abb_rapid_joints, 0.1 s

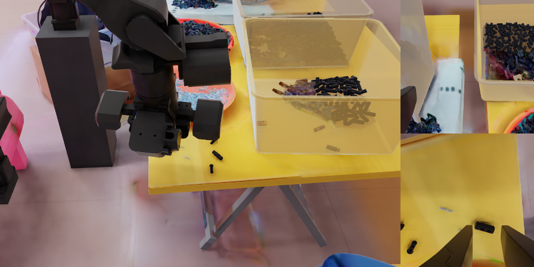R joints -1 93 57 -51 -16 102, 281 -265 57, 5 28 -96, -98 21 1, 18. L joints 0 68 74 -44 -1 0, 349 316 304, 79 2 -62, 2 -100 -1, 86. Camera 308 -787 499, 4 77 -64, 100 -6 0
T_ROB_R: MoveAbsJ [-0.8,93.1,57.1,-51.1,-16.2,101.7], vmax, fine, tool0;
T_ROB_R: g_MoveTo 18.0;
T_ROB_L: MoveAbsJ [0.5,68.4,74.4,-44.2,-0.8,0.4], vmax, fine, tool0;
T_ROB_L: g_MoveTo 86.0;

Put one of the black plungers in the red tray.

T_ROB_R: MoveAbsJ [-3.9,105.9,69.1,-50.9,-17.2,99.0], vmax, fine, tool0;
T_ROB_R: g_MoveTo 19.1;
